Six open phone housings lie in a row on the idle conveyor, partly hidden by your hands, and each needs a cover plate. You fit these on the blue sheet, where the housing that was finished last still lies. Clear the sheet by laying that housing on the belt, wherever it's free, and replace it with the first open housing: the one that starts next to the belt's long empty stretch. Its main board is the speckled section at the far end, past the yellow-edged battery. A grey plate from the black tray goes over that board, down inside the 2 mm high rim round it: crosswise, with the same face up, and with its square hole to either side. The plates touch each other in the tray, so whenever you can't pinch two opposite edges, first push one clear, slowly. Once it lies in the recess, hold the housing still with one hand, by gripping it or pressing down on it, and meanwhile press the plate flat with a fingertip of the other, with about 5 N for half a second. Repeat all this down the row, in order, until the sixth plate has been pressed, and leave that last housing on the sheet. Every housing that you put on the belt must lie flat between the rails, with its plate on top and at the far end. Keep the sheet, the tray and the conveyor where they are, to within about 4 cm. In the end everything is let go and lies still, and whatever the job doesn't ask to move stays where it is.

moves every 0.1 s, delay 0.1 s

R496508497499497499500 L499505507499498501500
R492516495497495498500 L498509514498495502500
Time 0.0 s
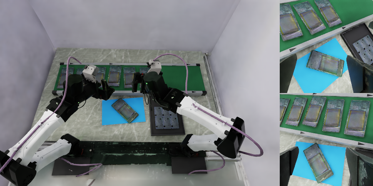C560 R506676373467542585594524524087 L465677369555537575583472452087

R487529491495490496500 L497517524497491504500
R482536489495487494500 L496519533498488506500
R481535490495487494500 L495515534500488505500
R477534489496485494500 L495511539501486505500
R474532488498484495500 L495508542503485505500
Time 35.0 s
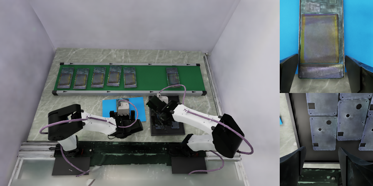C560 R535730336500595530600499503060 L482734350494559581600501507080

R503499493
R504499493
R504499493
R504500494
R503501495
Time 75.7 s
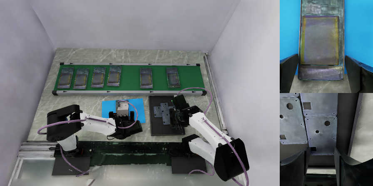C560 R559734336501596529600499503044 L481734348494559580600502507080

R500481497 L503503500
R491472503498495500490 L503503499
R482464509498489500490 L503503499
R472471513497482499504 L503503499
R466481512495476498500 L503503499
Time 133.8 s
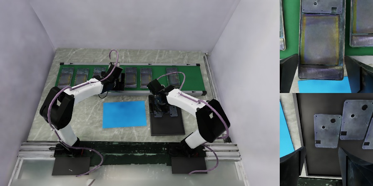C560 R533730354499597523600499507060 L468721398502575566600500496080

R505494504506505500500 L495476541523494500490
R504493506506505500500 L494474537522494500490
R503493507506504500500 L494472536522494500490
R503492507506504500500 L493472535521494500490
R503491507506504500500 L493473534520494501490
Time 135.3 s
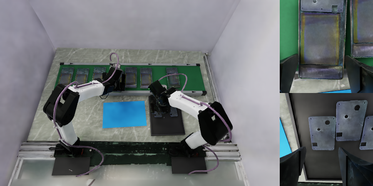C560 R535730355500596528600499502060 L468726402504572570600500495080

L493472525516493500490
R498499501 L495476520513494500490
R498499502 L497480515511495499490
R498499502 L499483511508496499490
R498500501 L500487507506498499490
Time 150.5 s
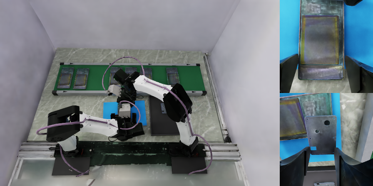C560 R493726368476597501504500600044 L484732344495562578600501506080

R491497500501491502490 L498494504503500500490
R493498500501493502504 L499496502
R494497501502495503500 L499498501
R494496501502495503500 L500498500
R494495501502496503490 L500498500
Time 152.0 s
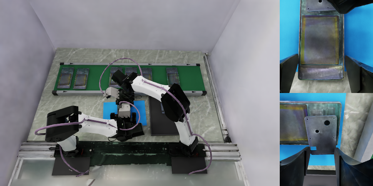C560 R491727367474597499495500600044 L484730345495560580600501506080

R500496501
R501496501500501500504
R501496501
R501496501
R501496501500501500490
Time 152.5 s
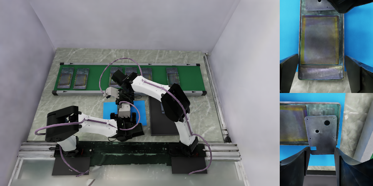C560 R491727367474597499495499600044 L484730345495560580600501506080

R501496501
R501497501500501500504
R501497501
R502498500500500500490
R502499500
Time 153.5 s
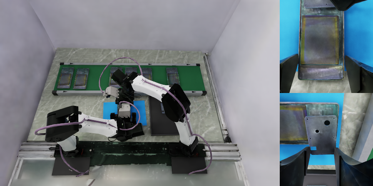C560 R491725368473596500495499600044 L484730345495560580600501506080

R501502499500500499504
R501503499
R501503499
R500508499500501500490 L500504500
R498512499500502502490 L500508500
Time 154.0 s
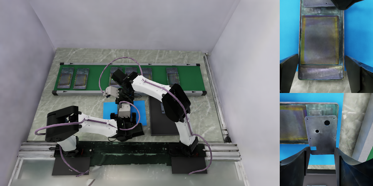C560 R491725368473596500495499600044 L484730345495560580600500506080

R498512499500502502504 L500508500
R495513500500502503500 L498510500
R492510502501502504500 L497511500
R491511502501503505490 L497513499
R492511501501503504490 L497513499
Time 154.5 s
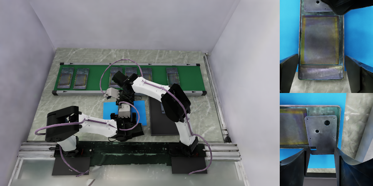C560 R491729367473596500496499600044 L485731345497560580600498506080

R493511500501502504504 L497512499500500503490
R492510501501502504500 L497510499500500503490
R493510500501501503500 L496508499
R493507500500501503490 L496507500
R494505500 L496507500
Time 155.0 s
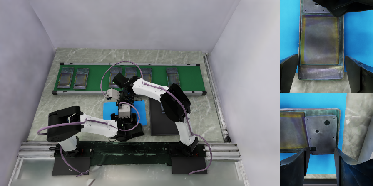C560 R490732367471596501498498600044 L485732345496560580600498506080

R495505499500501502504 L496507500
R496505499 L497504500
R496505499 L498502500
R496505499500501501490 L498502500
R496504499 L498502500
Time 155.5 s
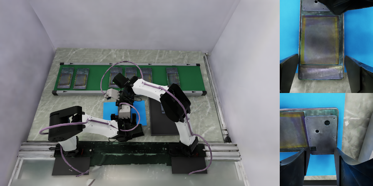C560 R490733368470595502498498600044 L485733345496560580600500506080

R497503499500500501504 L498502500
R498503498 L498502500
R499503498 L498502500
R499502498499499500490 L498501500
L498501500
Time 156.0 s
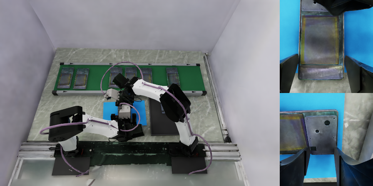C560 R489733368469595502499498600044 L485734345495560580600500506080

R499501499500499500504 L498501500
L498501499
L498501499
R500500500500500499490 L499501499
hold
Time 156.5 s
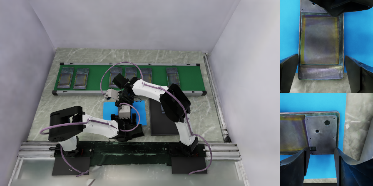C560 R489733367469595502499498600044 L484734345496559580600500506080

R501501501500500499504
R501500501500500499514
R501500501500500499514
R501500501500500499511
hold
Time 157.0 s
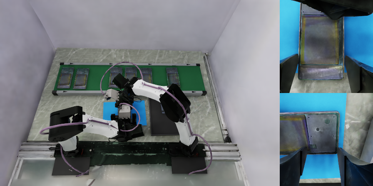C560 R489733367469595502499498600057 L485734345496559580600500506080

hold
hold
hold
hold
hold
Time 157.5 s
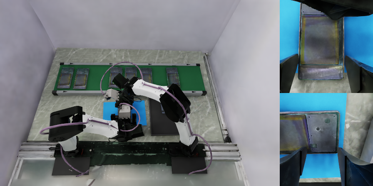C560 R489733367469595502499498600057 L484734345496559580600500506080

R498497501
R495492500
R491489500
R489489499
R493494498
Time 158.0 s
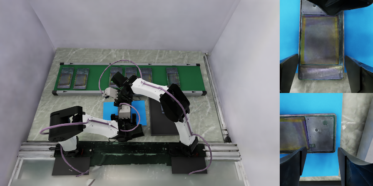C560 R486729368468595502498497600057 L484734345496559580600500506080

R498500497
R503503497498502498460
R503504498499502499460
R502503499499502499460
R501502499499502499481
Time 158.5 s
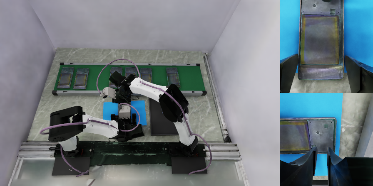C560 R485729368469595502497497600014 L484734345496559580600500506080

R501502499499501499486
R501502499
hold
hold
R500503500
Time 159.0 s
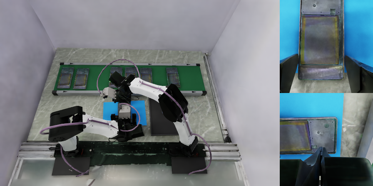C560 R485729367470595501498498600000 L484734345496559580600500506080

R500507500
R500511500
R500514500
R500514500
R501515500
R501515500
R501515500
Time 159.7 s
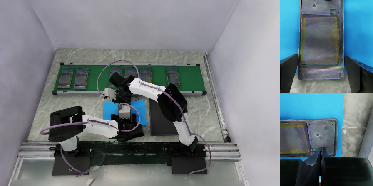C560 R485732367470595501498498600000 L484734345496559580600500506080

R501516500
R501517500
R501515500
R501512500
R501511500
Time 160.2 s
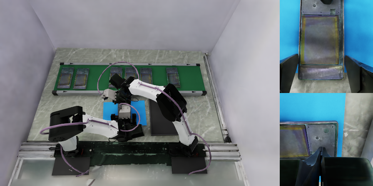C560 R485734367470595501498498600000 L484734345496559580600500506080

R501511500
R501511500
R501511500
R501510500
R501510500
R501510499
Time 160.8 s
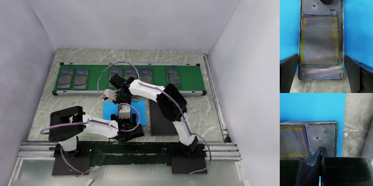C560 R485734367469595501499498600000 L484734345495559580600500506080

R501510500
R501510500
R501510500
R501510499
R501510500
R501510500
R501510500
R501500500
R501490500
R510479500500505500500
R519468500500510500500
R533467501500518500517 L500496502500499498490
R546468500500524500517 L500492504500498496490
R553471501501529500516 L500488506501497495490
R553476505501531501500 L500484508501496493490
R549480504502531502500 L500479510501496491490
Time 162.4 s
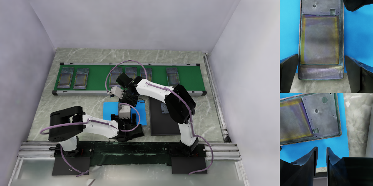C560 R499729365474596506523500597017 L484734345495559580600500506080

R546482503503531502500 L500475512502495490490
R546482500503531502540 L500461511503496491490
R544482499504531503540 L501449510504497493490
R539483499504528503532 L501437512505498494490
R536485499504526503505 L504427517506498493490
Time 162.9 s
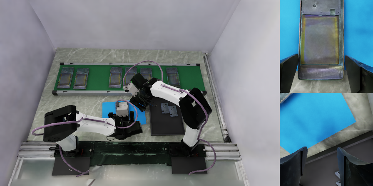C560 R517728362479597514555500584057 L482728345494563577600498509080

R531486500504523503500 L501425520507498493490
R522488501504517503500 L498440517507499496490
R522488501504516502500 L489450523507500498490
R523488501504516502500 L482457530506501499490
R528489499503518502500 L476456539506502499490
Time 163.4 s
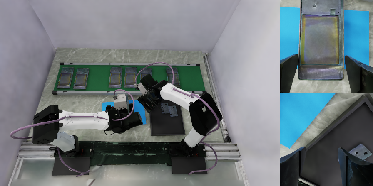C560 R525727360482597519571500570059 L480714350494564577599496511080

R525488500503516501500 L482459535507502497490
R525488500503516501500 L483465535508504497490
R526489498503516501500 L484472536508505498490
R532491495502518500500 L480475542507505498490
R528491496502515500500 L484472539509503497490
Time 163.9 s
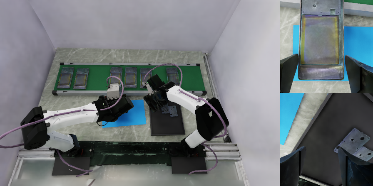C560 R535726359486596523584500554059 L468710362491566575599500511080

R527491497502516500500 L487470540510505495490
R528492494501516500500 L488470541511506495490
R533493492500518500500 L483471546510505495490
R529492493501515499500 L486469543511504495490
R529493492501515499500 L488467543512505496490
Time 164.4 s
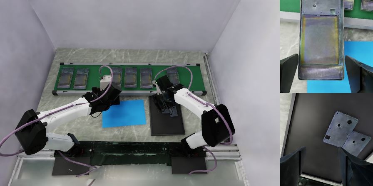C560 R543725358489596526592500538059 L459710372491568573599502511080

R529494491500515499500 L488467544513506496490
R533496489499517499500 L483466550513505496490
R529495491499515499500 L485467546514504496490
R526496491500514499500 L487468547514505497490
R523497491500512499500 L488468550514506497490
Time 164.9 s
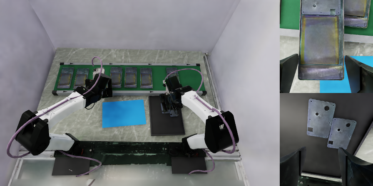C560 R551725356494596527598500522059 L450710382493569572600502508080

R525499490500513499500 L483467556515506497490
R521498492500511499500 L485463553516504497490
R517500493500508499500 L488462555518505497490
R511502495500505499500 L490464557520506497490
R509504495500504499500 L486468561520505498490
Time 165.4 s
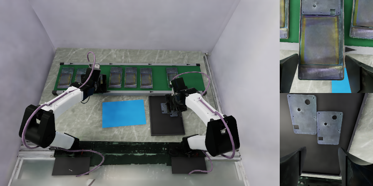C560 R556727354496596526599500512059 L442714391496573569600502504080

R507502497501503499500 L486468556520503498490
R506502500502503499500 L491470550520503499490
R505502502503502499500 L498469545521504498490
R505502503503502499500 L499470543521503498490
R505502503503502499500 L497473540520502499490
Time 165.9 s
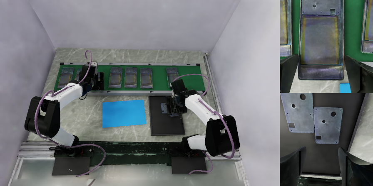C560 R557729353497597525599500511059 L437720399498572569600501502080

R505500503503502499500 L497472535519501499490
R505499503502502499500 L498473530518501500490
R505498502 L499474527518501500490
R505497502 L499476525517501500490
R505497502 L499477524516500500490
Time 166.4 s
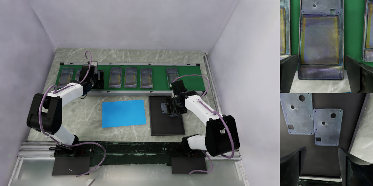C560 R557730353497597526599500511059 L437723402499570571600501501080

R505497502 L498478524515500500490
R504497502 L498480523515500500490
R503498501 L498481522514500500490
R501498501 L498479521514500500490
R500498501 L498476521514500500490
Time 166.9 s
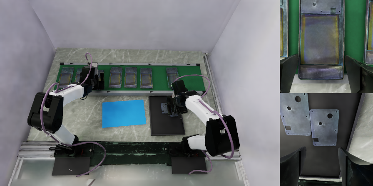C560 R558730353499596526600499509059 L437725402499569572600501501080

R500498501 L498474521514500500490
R500498500 L498473521513500500490
R500498500 L498473521513500500490
L498473521513500500490
L498473521513500500490
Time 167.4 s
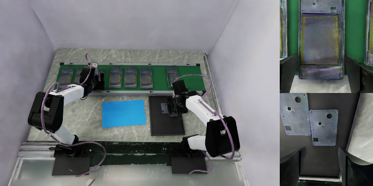C560 R558729354498596528600499509059 L436725403499568573600501501080

L499474520513500499490
L501477517511500499490
L502480513509499499490
L502484509507499499490
L501487506505499499490
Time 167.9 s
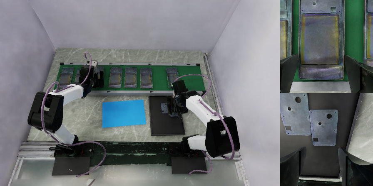C560 R558729354498596528600499509059 L436722406499563578600501500080

L501489504503499499490
L501492502
L500495501
L500498501
hold
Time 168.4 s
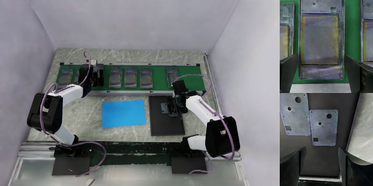C560 R558729354498596528600499509059 L436719407499560580600500500080

hold
hold
L500502498
L500503498
L500503498
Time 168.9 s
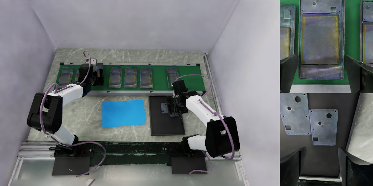C560 R558729353498596527600499509059 L436718408499559580600500501080

L500503498
L500503498
L500502498
hold
hold
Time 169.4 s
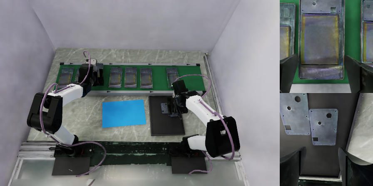C560 R558729353498596527600499509059 L436719407499560580600500501080

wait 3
L501505501499500500490
L502510501497500500490
L503515501495500500490
L504520501493500500490
L504525500492500501490
L504528498491501501490
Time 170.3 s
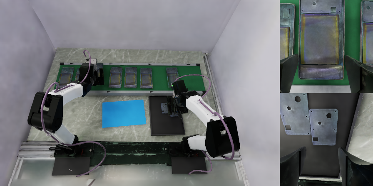C560 R558729353498596527600499509059 L437720409498562578600500502080

L503523497493501501490
L503517497495501500490
L503512498496501500490
L504510498497501500490
L504510498497501500490
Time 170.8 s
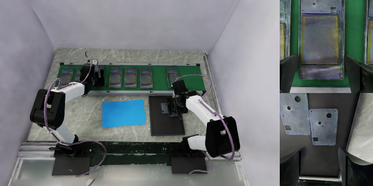C560 R558729353498596527600499509059 L436723408498565576600501502080

L503511498497501500490
L503510498497501500514
L502508498498501500507
L502503499499501500507
L502502499
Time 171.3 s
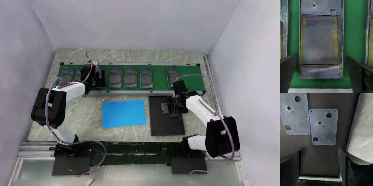C560 R558729353498596527600499509059 L437725408498566575600501502086

L501504498
L501504498
L500504498
L500504498
L500493498
L500483498
L491467497500500500500
L482453496502500500500
L467459492505501500500
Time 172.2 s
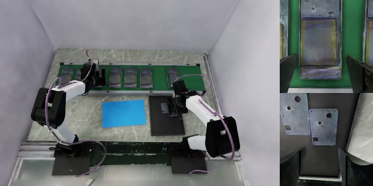C560 R558729353498596527600499509059 L437721409499566575600501501086

L456471491507501500500
L448489489506501501500
L460505487503503502500
L469509488503505502500
L476504492506505501500
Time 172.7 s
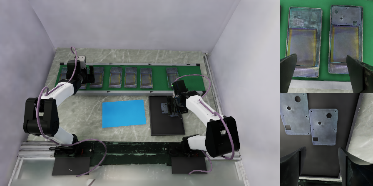C560 R558729353499596527600499509059 L421715407497562579600500504086

L476499495507505501500
L477496496508503501500
L484494498507504501500
L491498497506504501500
L495501496504503501500
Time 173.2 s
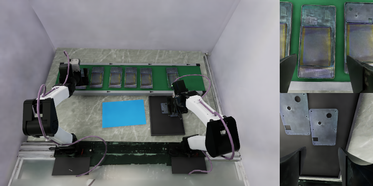C560 R558729353499596527600499509059 L414716407499558582600499502086

L495504496503502501500
L495505495502502501500
L495507496
L495510495
L496513495
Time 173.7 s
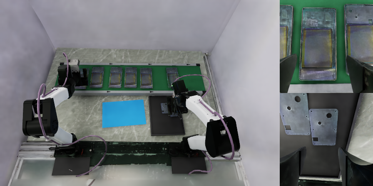C560 R558729353499596527600499509059 L413717407500555584600499501086

L496512494
L496511494
L496508494
L496507494
L496508493
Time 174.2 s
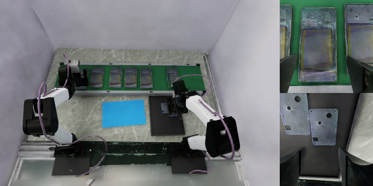C560 R558729353499596527600499509059 L413718407500554584600499500086

L496508493
L497507494
L498503497
hold
hold
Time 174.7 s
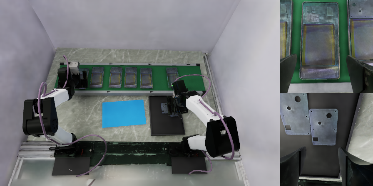C560 R558729353499596527600499509059 L412720406500556583600500500086

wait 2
R501505502 L498502499500499500500
R501510503 L495505499499498500500
R501510503 L495505499
R501511503 L496507499
R501512501 L498509499497499500500
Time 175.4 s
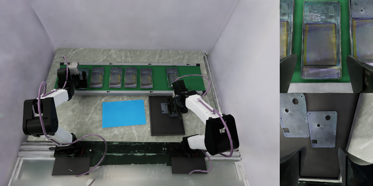C560 R558731354499596527600499508059 L411720405500555583600500500086

R501512499 L499509499
R501512498 L499509499497499500500
R501511498 L499508499497499500500
R501509498 L499509499497499500500
R501508497 L499511499496499500500
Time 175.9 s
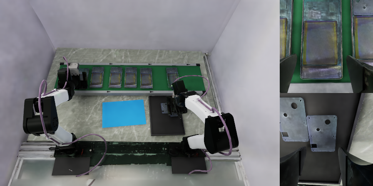C560 R558733355499596527600499508059 L411723405500557582600500500086

R501507497 L499511499496499500500
R501507497 L499511499496499500500
R501507497 L499507499
R501506497 L499504500
R501503499 L499502500
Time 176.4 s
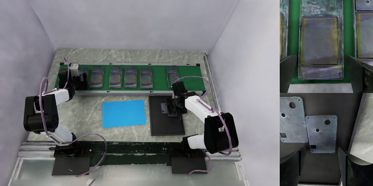C560 R559734354499596527600499508059 L411726404500559580600499500086

L499502500
L499502500
L499502500
L499502500
L499502500
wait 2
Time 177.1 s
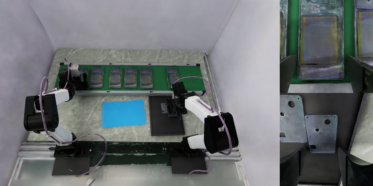C560 R559734354499596527600499509059 L412726404500560580600499500086

hold
L499498502
L500497502
L500497502
L500498501
